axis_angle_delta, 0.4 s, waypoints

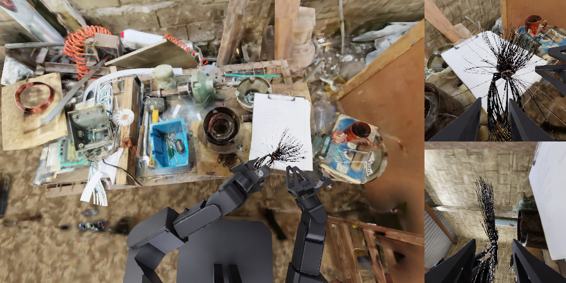R 460 -179 206, 87 47 18, 16 7 -98, 44. L 472 -60 227, 64 -62 -45, -74 -66 -14, 34. Camera 374 99 885, 25 1 -97, 4 -100 0

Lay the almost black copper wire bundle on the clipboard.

right position: 0.4 0.1 0.0; rotation: 0.56 0.07 0.82 0.9; gripper: 4.5
left position: 0.5 -2.1 0.0; rotation: 0.26 -0.09 -0.96 4.0; gripper: 0.0
